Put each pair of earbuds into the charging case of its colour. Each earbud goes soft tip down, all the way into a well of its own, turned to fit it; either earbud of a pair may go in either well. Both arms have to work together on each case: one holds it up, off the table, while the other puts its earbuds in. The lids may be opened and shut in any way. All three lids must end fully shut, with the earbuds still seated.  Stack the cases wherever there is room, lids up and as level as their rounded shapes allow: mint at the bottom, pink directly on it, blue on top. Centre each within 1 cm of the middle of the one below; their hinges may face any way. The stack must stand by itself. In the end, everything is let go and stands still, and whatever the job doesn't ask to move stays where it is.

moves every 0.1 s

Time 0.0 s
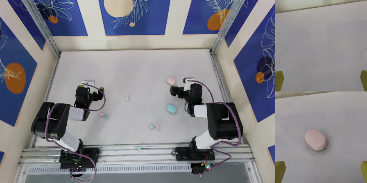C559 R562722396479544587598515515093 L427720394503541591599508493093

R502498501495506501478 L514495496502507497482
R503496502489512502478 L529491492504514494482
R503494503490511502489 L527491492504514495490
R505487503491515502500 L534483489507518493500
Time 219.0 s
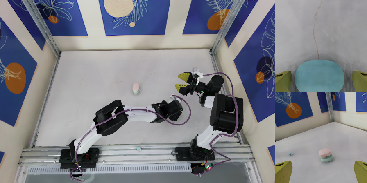C559 R549690384406500533533522592076 L550734364542573554579500439072

hold
L502498500
hold
hold
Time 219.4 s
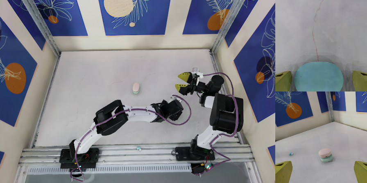C559 R549690384406500533533522592076 L550733365543572554579500438072

L499502499
L499502499
L499502499
L499502499
L499502499
L499502499
L499502499
L499502499
L499502499
L499502499
L499502499
L499502499
L498503500500500502500
L497505502
L497505502
L498503502
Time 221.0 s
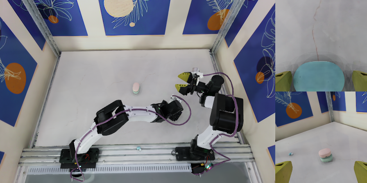C559 R549690384406500533533522592076 L550734365542573554578501438072

L498501502
L498500502
L498500502
L498500502
L498500502
L498500502
L498500502
L499500501
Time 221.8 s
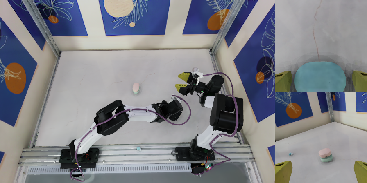C559 R549690384406500533533522592076 L550734365542573554578501438072

hold
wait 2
L499500500500500500494
L499500500500500500494
L499500500500500500488
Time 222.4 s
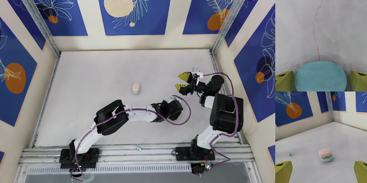C559 R549690384406500533533522592076 L550734365542573554578501438065

L499500500500500500488
L499500500500500500488
L500499500500500500488
L499500500500500500494
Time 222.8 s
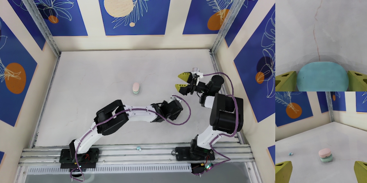C559 R549690384406500533533522592076 L550734365542573554578501438059

L499500500500500500494
L499500500500500500494
L499500500500500500504
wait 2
R497482512507500498500 L496485498499501501500
R494465525514500497500 L493471497
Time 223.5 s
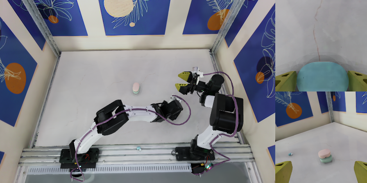C559 R548688385405499533532518593076 L550734365542573554578501438059

R486454528521499496500 L480455492499503502500
R481456524523499496500 L469439488498505502500
R477474515519498498500 L465433486498506500500
R476486510517498499500 L467436487499506499500
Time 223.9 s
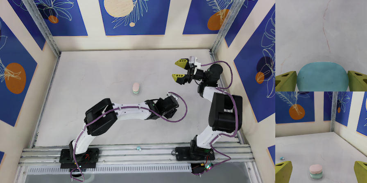C559 R541673391403497526526496596076 L541721363542574552576502435060

R476495507515497499500 L467449485498506500500
R483501508510499500500 L474470486498506502500
R480508507509498501500 L471476485497506503500
R474514505508497501500 L468474486498506502500
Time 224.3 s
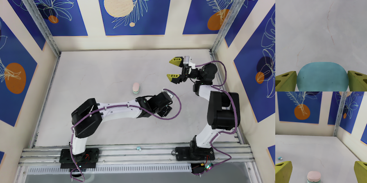C559 R534672390402495519519485597076 L533713360543576549573502432060

R467518503508494501500 L462467485498506502500
R475514503506496501500 L472466488499505500500
R476516503505497501500 L472466488499505499500
R474520502504496501500 L467473486498506500500
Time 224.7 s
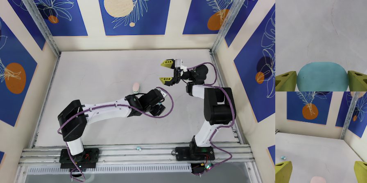C559 R524676388401494509510480598076 L523706358545576547571503430060

R467526500502494501500 L458477484497507502500
R474524502501496501500 L467478487498505501500
R476524501500497501500 L468478487499506500500
R475524500500497501500 L466482485499507500500
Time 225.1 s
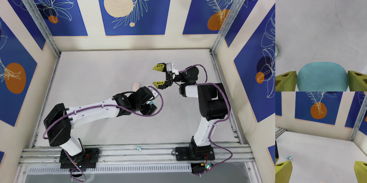C559 R515683385400495499500481598076 L512701356545577545568503427060

R469529497499495501500 L457484484498507501500
R475526499499497500500 L467484487499506501500
R476527499498497500500 L468485487499507500500
R475528498498497500500 L465490486499508500500
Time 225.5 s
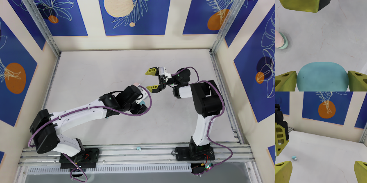C559 R506689382401495491492481598076 L501699354546577544566504425060

R470535495495495499500 L456493484498508501500
R476531497495497499500 L466491486499507501500
R477529495496497499500 L470493488499509500500
R476530495496497499500 L469500490499511500500
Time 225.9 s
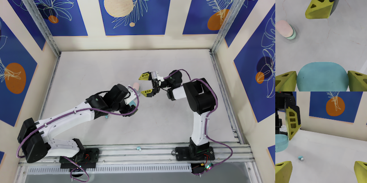C559 R498696378402496482483486598076 L488698353547578542563505422060

R471536491495495498500 L460506491499511501500
R477532493495497498500 L471501490499510500500
R479532492495497498500 L481503494500514499500
R478533491495497497500 L485508499499516498500
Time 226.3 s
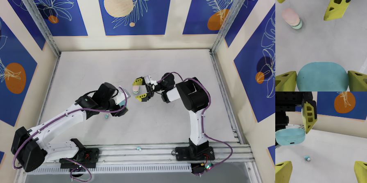C559 R490703373403497475475490596076 L477702354547579539558506419060

R475538489494496497500 L482514504499517498500
R479535490494497497500 L490508502500516497500
R483533492494498496500 L502507502500517495500
R487528494495499497500 L509507504500516493500
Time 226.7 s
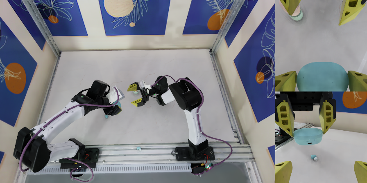C559 R484709368405498468468494595076 L470708357549581532550504414060

R487527494495499497500 L509508506500514493500
R488528493495499496500 L510505506501512493500
R490526494495500497500 L511500505502511493500
R492523497496501497500 L511498505502510493500
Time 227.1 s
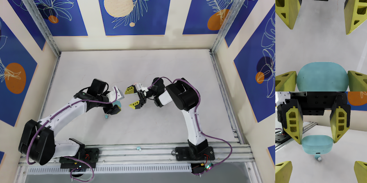C559 R480713365406499465465496593076 L470712360553580527543502410060

R493523498496501497500 L509498504501509493500
R494523498496501497500 L508498504501508493500
R494522498496501497500 L508497503501507494500
R494523497495501497500 L509497503501507494500
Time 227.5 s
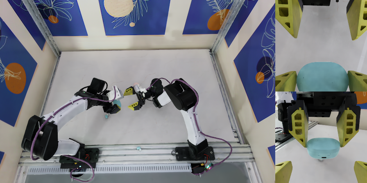C559 R479715364407499463463497593076 L470715361555580524539501408060

R495522498495501497500 L509496501501506494500
R496520499496501497500 L509494501501505494500
R498517501497502498500 L508492500501504495500
R499515502497502498500 L508492499500504495500
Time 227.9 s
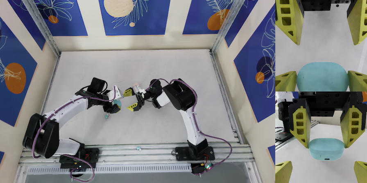C559 R478716363407499463463498593076 L470715362557579524537501407060

R499515502497502498500 L508493498500503495500
R499516501497502498500 L508492498500503495500
R499513501497502498500 L507492499500502496500
R499508500 L505494500500501497500
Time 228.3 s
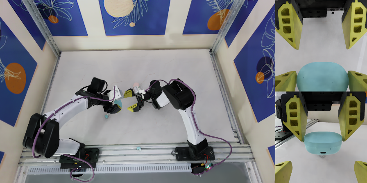C559 R478719364407500464464501593076 L472715361559577522535499406060

R499503500 L503495501
L502495501
R501502499 L501496502
R501502499 L501496502
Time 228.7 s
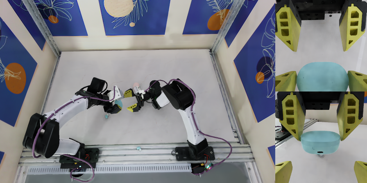C559 R478720364406500465465501594076 L472714361561577521535499406060

L501496502
L501496502
L500497502
L500498501
hold
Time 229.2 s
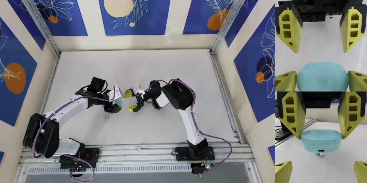C559 R477720364406500465465501594076 L472714362561576522535499406060

hold
R494500496
R488500493500499499500
R483500492
R483499494
R485497498500501499500
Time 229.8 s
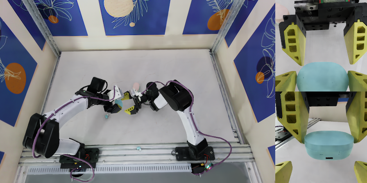C559 R473721360407501463463503593076 L472714362561576522535499406060

R490496503
R491495504
R490493503
R489492502502501500500
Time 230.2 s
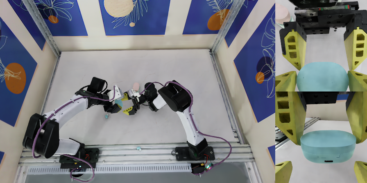C559 R471722359407502463464504593076 L472713362561576522535499406060

R488492501
R489492501
R491489503503501501500
R494489504503501502500
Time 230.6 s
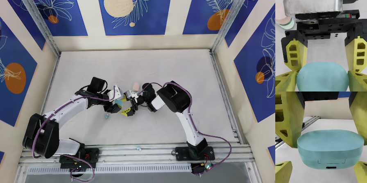C559 R469723358407503464464506593076 L472713362561576522535499406060

R496488505503501502500
R496487505503500502500
R497487504503500503500
R497486504504500503500
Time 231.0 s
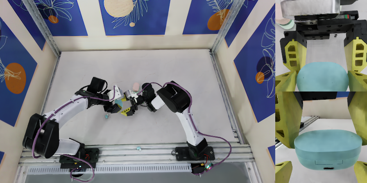C559 R469723358407504464464506593076 L472713362561576522535499406060

R497487503503500503500
R498489502503500502500
R499490502502500502500
R499491501
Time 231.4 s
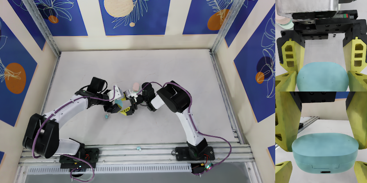C559 R468722359407503464464504593076 L472713362561576522535499406060

R499492501
R500492500
R500493500
R500495500
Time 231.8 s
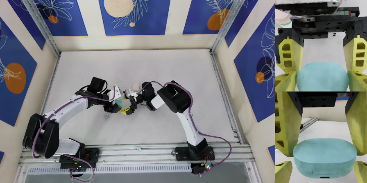C559 R468720359407503464464503593076 L472713362561576522535499406060

hold
hold
hold
hold
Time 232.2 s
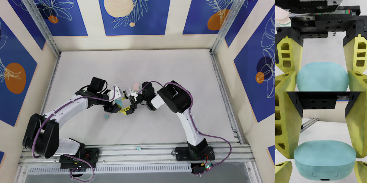C559 R468720359407502464464502593076 L472713362561576522535499406060

R500501500500500499500
R500500501
hold
hold
hold
